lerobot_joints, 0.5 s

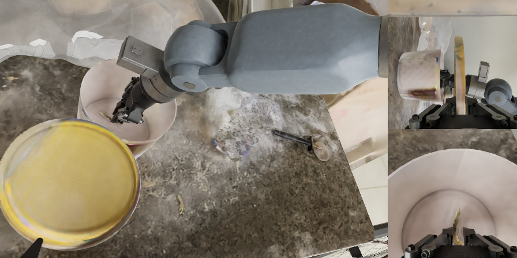R joints 53 83 -116 86 104 -28 -9, 534 -8 40, 18 16 -97, 94 -33 12, 15. L joints 132 -61 -44 -131 -104 19 32, 263 163 181, 84 -54 1, 0 0 100, 14. Camera 162 200 708, 41 -46 -79, -21 -89 41
{"right_j1.pos": 52.7, "right_j2.pos": 83.5, "right_j3.pos": -116.3, "right_j4.pos": 85.5, "right_j5.pos": 103.6, "right_j6.pos": -27.9, "right_j7.pos": -9.3, "right_grip.pos": 15, "left_j1.pos": 131.6, "left_j2.pos": -60.9, "left_j3.pos": -44.0, "left_j4.pos": -131.2, "left_j5.pos": -104.4, "left_j6.pos": 18.7, "left_j7.pos": 32.0, "left_grip.pos": 13}

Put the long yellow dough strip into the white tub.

{"right_j1.pos": 51.6, "right_j2.pos": 83.3, "right_j3.pos": -115.5, "right_j4.pos": 84.9, "right_j5.pos": 102.9, "right_j6.pos": -28.7, "right_j7.pos": -8.3, "right_grip.pos": 31, "left_j1.pos": 131.6, "left_j2.pos": -60.9, "left_j3.pos": -44.0, "left_j4.pos": -131.2, "left_j5.pos": -104.4, "left_j6.pos": 18.7, "left_j7.pos": 32.0, "left_grip.pos": 0}
